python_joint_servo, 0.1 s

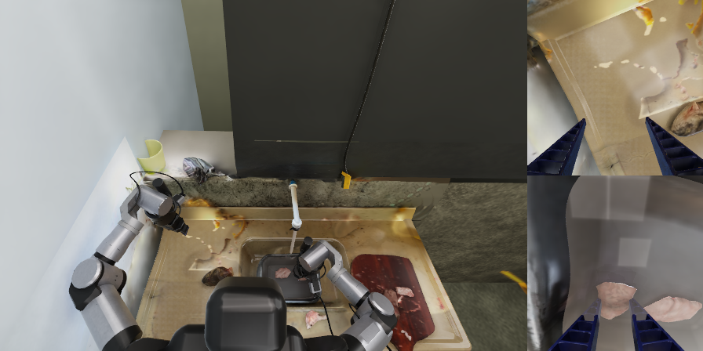R joints -43 -53 40 -92 -57 79 114, 416 -251 -66, 8 2 -100, -26 97 0, 34. L joints -79 65 -47 -73 83 92 82, 503 291 169, 23 -7 -97, -33 -94 -1, 76. Camera -91 -46 1123, 69 -2 -72, -1 -100 2
right.servo_j([-0.754, -0.918, 0.690, -1.614, -0.996, 1.385, 1.987])
right.gripper.move(0.034)
left.servo_j([-1.376, 1.141, -0.815, -1.278, 1.453, 1.613, 1.431])
left.gripper.move(0.076)

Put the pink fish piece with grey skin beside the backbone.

right.servo_j([-0.771, -0.997, 0.635, -1.714, -1.065, 1.458, 2.012])
right.gripper.move(0.032)
